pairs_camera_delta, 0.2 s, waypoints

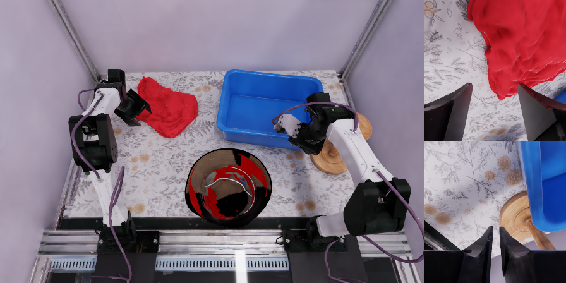R 319 27 932, -12 29 95, 42 -85 32, 10. L -275 -97 1107, 14 15 98, 66 -75 2, 60. Camera 976, -2 -51 -86

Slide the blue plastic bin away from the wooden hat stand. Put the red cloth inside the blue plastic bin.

R: position x=+1 y=-34 z=+0 rotation rx=+6.8 ry=-4.1 rz=-9.2 | L: position x=+3 y=-6 z=-5 rotation rx=-5.1 ry=+2.9 rz=-3.3
